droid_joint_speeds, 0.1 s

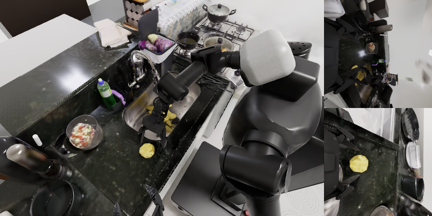R joints -73 -7 85 -91 -54 52 20, 362 234 25, -5 61 -79, 100 8 0, 92. L joints 28 8 78 -143 26 48 -78, 265 437 225, 88 -39 -27, -40 -92 1, 92. Camera 125 451 822, 33 -48 -81, -83 -56 -1

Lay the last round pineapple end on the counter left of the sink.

[-0.07, -0.07, -0.08, -0.15, -0.10, 0.12, -0.02, 0.00, 0.00, 0.00, 0.00, 0.00, 0.00, 0.00, 0.00, 0.00]
